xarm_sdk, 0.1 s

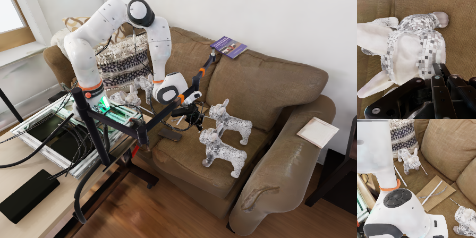R 226 -554 234, -4 -56 -83, -15 82 -55, 5. Camera -531 -898 1138, 59 38 -71, 55 -84 0
arm.set_servo_cartesian([225.7, -554.4, 234.1, -146.6, -6.7, -174.4])
arm.set_gripper_position(47)

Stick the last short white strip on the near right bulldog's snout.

arm.set_servo_cartesian([225.1, -556.2, 235.0, -146.0, -6.7, -174.9])
arm.set_gripper_position(4)
